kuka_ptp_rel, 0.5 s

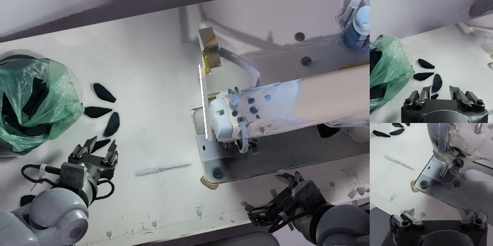R joints 14 18 -106 131 82 -5 41, 304 -177 77, 47 25 -85, 47 -88 0, 89. L joints 0 -36 77 -109 -83 7 -38, 476 119 88, 66 -29 -70, -41 -91 -1, 39. Camera 92 32 1321, 30 -7 -95, -22 -98 0

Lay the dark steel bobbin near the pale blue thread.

R: PTP_REL {A1 -3.93, A2 10.81, A3 4.67, A4 -2.78, A5 9.63, A6 6.47, A7 9.76}
R: GRIP(73.6)
L: GRIP(40.4)
